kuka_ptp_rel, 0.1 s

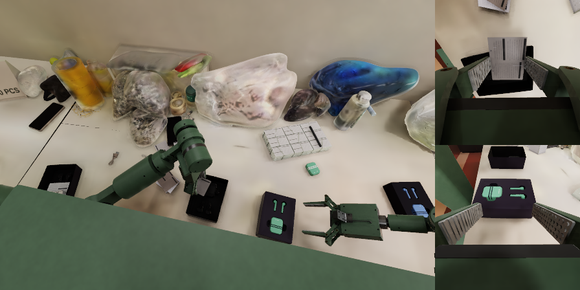R joints 97 -86 91 92 54 -95 99, 340 -247 77, 4 77 -64, 100 -5 0, 85. L joints -99 -107 144 -96 1 115 -133, 384 142 82, -1 -2 -100, 98 -21 -1, 63. Torso joints 270. Base. Head 12 58. Camera 116 12 828, 52 11 -85, 20 -98 0

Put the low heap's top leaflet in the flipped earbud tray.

L: PTP_REL {A1 -0.75, A2 -0.73, A3 1.67, A4 1.27, A5 -0.61, A6 -0.17, A7 -4.06}
L: GRIP(58.9)
